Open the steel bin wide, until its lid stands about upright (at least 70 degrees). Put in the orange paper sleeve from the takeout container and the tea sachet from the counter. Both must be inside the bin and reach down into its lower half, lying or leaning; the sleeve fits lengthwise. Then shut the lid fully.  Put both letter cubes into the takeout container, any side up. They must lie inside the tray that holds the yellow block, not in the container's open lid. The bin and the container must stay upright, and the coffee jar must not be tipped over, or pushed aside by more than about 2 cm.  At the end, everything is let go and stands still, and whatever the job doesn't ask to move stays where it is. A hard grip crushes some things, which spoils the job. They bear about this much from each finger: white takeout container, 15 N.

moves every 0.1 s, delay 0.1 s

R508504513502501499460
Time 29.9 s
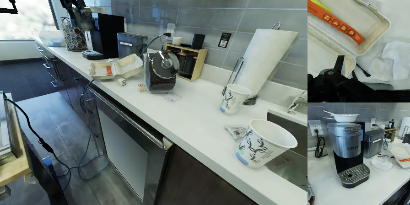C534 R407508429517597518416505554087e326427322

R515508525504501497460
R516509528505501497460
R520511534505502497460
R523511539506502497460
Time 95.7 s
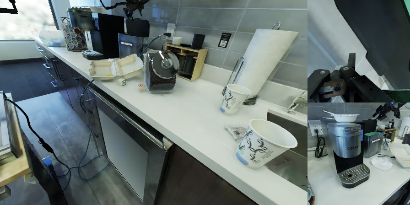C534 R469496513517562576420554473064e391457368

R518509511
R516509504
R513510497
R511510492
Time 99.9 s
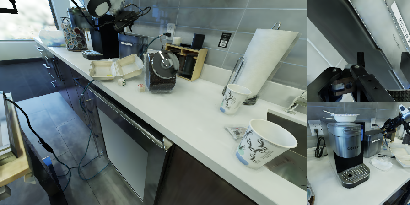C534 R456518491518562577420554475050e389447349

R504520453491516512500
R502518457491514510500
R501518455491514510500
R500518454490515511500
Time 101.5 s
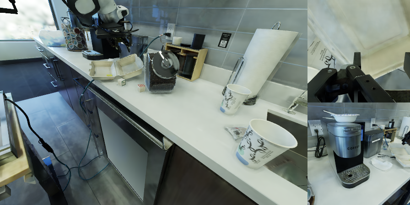C534 R460541443523585548403518515054e370434344

R498517454492514509500
R498517454492514509500
R498518454491514509500
R499518455491514509500
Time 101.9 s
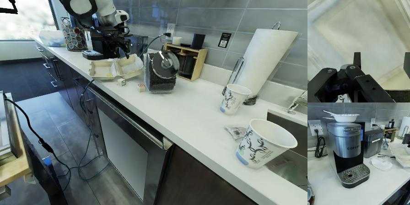C534 R461547427522590538405510531054e366432344

R499518455491514509500
R499518456491514509500
R499517459492513508500
R498513470493509506500
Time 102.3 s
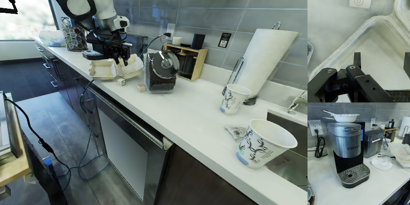C534 R461552415519593530410505542054e365432343

R498511475494508506500
R497509478494507505500
R498508480494506505500
R498507482494505505500
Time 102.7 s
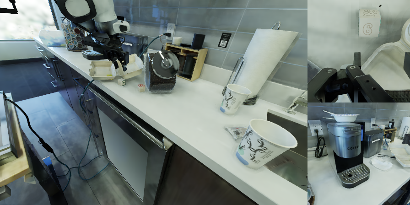C534 R461557405516596524414502552054e366432342

R498506485495504504500
R498506488496504504500
R498505490496503503500
R498506490496503503500
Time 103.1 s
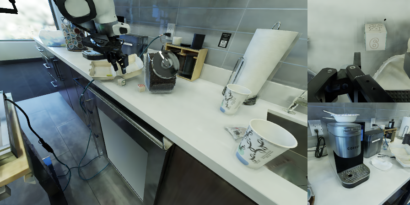C534 R461558401515597521417500556054e366432341

R498506490496502503500
R498506491496502503500
R498504494496501503500
R498503497496501502500
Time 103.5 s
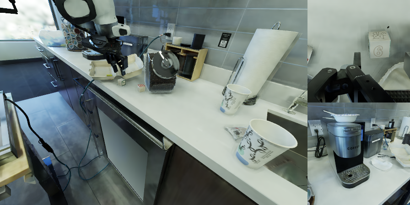C534 R461559398514597520419500558054e366432341

R499502499497500502500
R499502500497500502500
R499502500497499502500
hold
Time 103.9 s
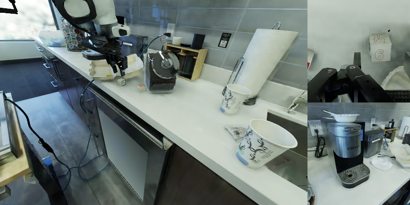C534 R461560397513597518419500559054e366432341

R501500503
R502499503
R503500503
R502501502
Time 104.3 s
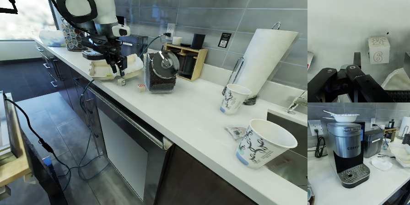C534 R460560397512598516419500558054e366432341

R502502501
R501502501
hold
hold
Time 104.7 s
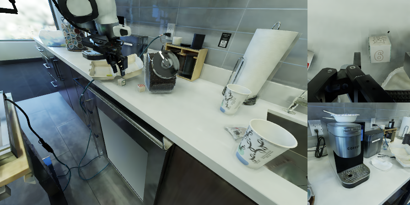C534 R461560397512598516419500559054e367432341

hold
hold
hold
R499502500505498497492
R498505500510495493492
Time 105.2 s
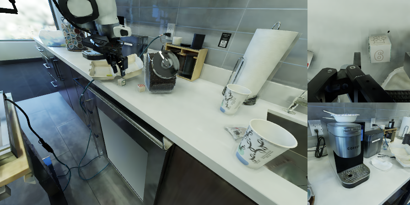C534 R461560398512598517419500559054e367432341

R497509500515493491493
R495514497516493489500
R496517495511495491500
R498519496506497493500
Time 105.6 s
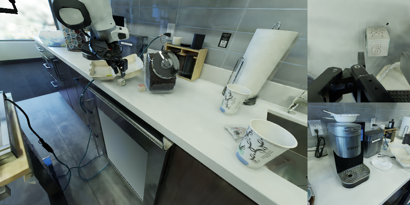C534 R461561400516594530416497554046e367432340

R500519499502498495500
R501518502501499496500
R501518503501500497500
R502517504
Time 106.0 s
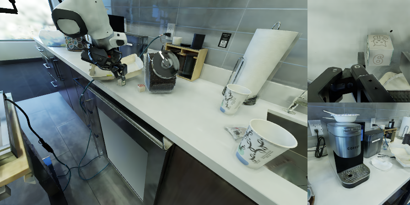C534 R461567400519592535414498551046e372434339

R503517503
R505516502
R505511501
R505506500
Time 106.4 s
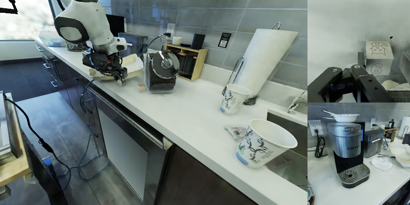C534 R461572401519592535414498550046e376436338

R505502499500502498460
R505500498500502498460
R504499498500502498460
R504500498500502498465
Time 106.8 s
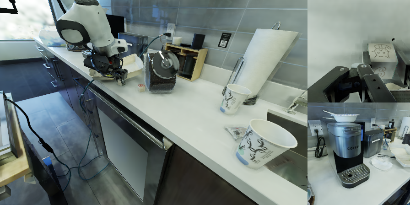C534 R461573402519592536414498550032e378437338

R502500498500501498470
R501501498500501499470
R499501499500500499470
R498501499
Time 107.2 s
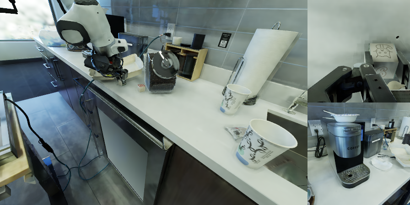C534 R463573402521591536414499551030e378437338

R498501499
R497500499
R497500499
R497500499
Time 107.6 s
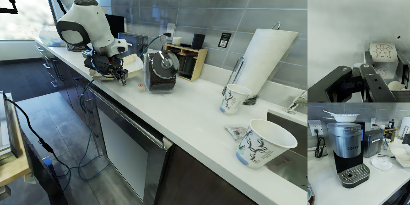C534 R463573401521591535414500552030e378437338

R497500499
R497501499
R497501499
R496494496
R495487493
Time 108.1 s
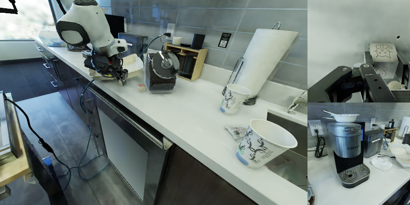C534 R463573402522591536414500552030e378437338

R494480490
R495473488
R493464486
R492458485
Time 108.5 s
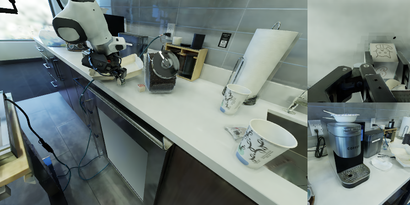C534 R461570400521591536414500551030e374435338

R493465488
R494475491
R495485496
R496491498
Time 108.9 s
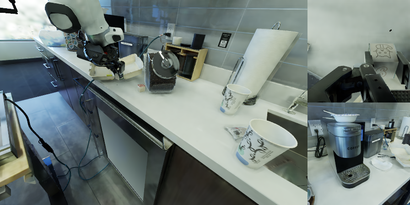C534 R460562397522591535414501551030e366431340

R498494500
R500493500
R501493501
R502493501
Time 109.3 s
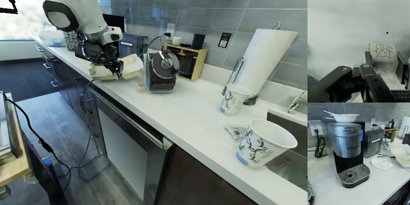C534 R459562396521591535414500551030e364431340

R502495502
R502497503
R503498503
R502500502
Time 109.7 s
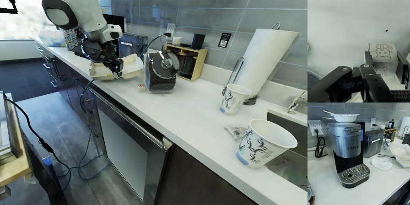C534 R459560396521591535414500551030e362430341

R502501502
R502501501
R501502501
R501502501
R501502501
R501502501
R501502501
hold
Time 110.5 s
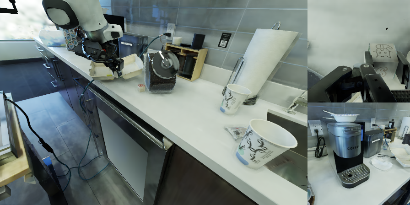C534 R459560396521591535414500551030e362430341

hold
hold
hold
hold
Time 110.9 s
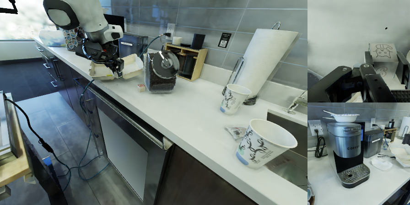C534 R459560397521591536414499551030e363431341

hold
R493492509499498500490
R484485519500495500490
R483485520500495500490
R477480526500494499490
R473477529499493499490
R469475532499492499490
